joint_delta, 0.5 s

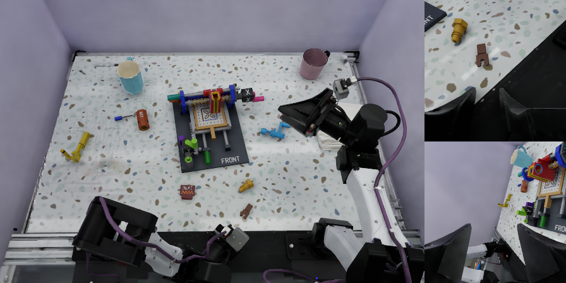R joints -8 55 36 16 -57 66, 279 -177 288, 65 76 -3, 26 -26 -93, 70. L joints -107 106 32 38 -62 -27, 40 -56 22, 73 -61 -29, -66 -74 -10, 34. Camera -168 10 949, 48 0 -88, -1 -100 0

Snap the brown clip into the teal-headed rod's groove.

R500502494508500503501 L535510518536472470499
